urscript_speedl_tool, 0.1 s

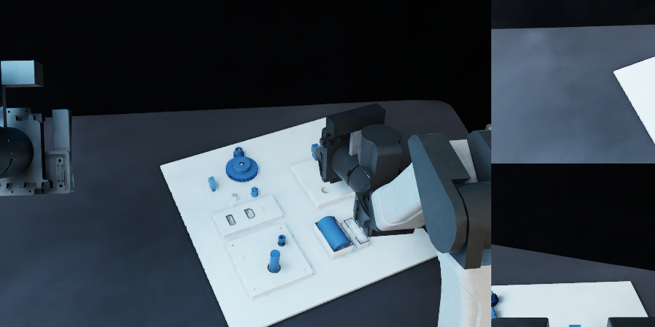R 146 650 655, -36 20 91, 93 0 36, 9. L -267 491 433, -2 69 72, 100 -1 4, 74. Camera 709, 1 72 69, 100 -1 0

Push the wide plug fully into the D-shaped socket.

speedl(in_tool([-0.009, -0.117, -0.075, -0.26, 0.08, 0.03]), a=5) # right
rq_move(255) # right
speedl(in_tool([-0.007, 0.105, 0.046, -0.04, -0.12, 0.00]), a=5) # left
rq_move(22) # left
